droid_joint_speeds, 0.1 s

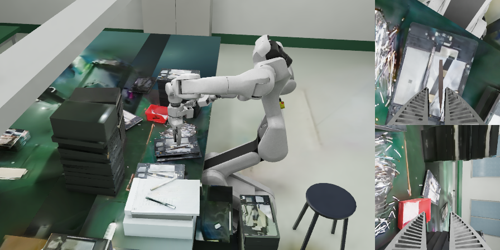R joints -115 -23 -16 -145 -89 -32 27, 452 -222 183, 94 -6 -34, 34 -2 94, 42. L joints -29 27 122 -108 -10 17 -61, 419 42 82, -1 1 -100, -52 86 2, 30. Camera 131 1625 1294, 12 -82 -56, -99 -14 0

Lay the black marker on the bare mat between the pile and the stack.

[0.00, 0.00, 0.00, 0.00, 0.00, 0.00, 0.00, 0.64, -0.21, -0.11, 0.21, 0.00, -0.26, -0.04, 0.16, 0.73]
